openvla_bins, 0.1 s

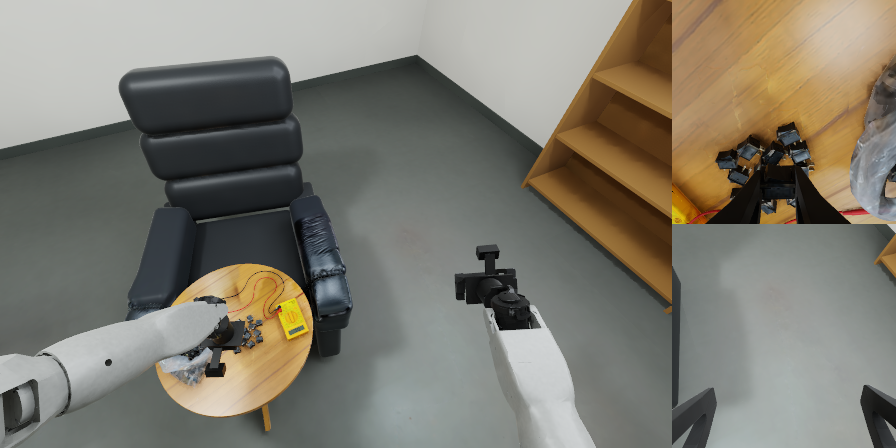R 359 131 843, 11 -22 97, 99 -10 -13, 89. L -290 339 925, 1 63 77, -100 1 0, 20. Base. Camera 1022, 0 -63 -78

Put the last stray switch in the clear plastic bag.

128 128 128 128 128 128 253 121 129 129 128 129 128 10 128 128 128
